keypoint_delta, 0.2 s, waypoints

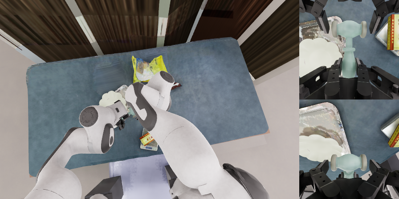R -89 873 137, -49 82 -30, 52 0 -85, 85. L -153 870 99, 16 98 10, 52 0 -85, 27. Camera 1009, 0 97 23, 100 0 0

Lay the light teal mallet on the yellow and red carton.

R500500500502499497497500504 L499499500486500523514500477
